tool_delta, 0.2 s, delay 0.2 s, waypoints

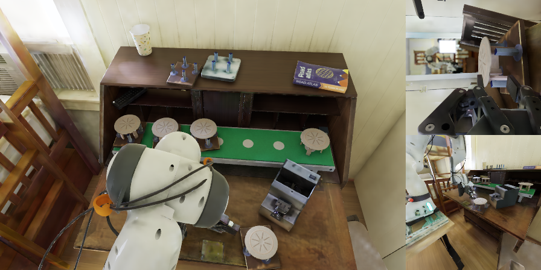R 68 888 319, 91 14 -40, -13 99 5, 40. Camera 947, -3 77 63, 100 4 0

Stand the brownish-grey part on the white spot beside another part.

R500496523500500500501
